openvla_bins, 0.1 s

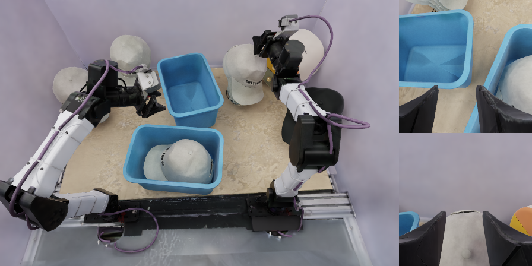R 229 -354 819, -24 -90 36, 96 -17 23, 46. L -124 -104 721, 83 -13 55, 33 90 -28, 46. Camera 893, -1 -50 -87

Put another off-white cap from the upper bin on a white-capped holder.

128 128 128 128 128 128 130 134 137 125 126 130 136 131
